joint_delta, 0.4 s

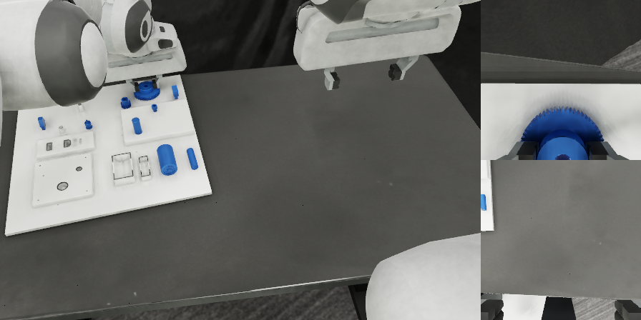R joints 0 -38 1 -158 0 120 45, 334 -242 320, 1 -2 -100, 2 -100 2, 78. L joints -10 63 -4 -66 5 129 26, 740 90 28, 0 0 -100, 9 -100 0, 33. Camera -122 5 700, 66 -11 -75, -17 -99 0

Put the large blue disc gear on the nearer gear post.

L504454498466499487502496
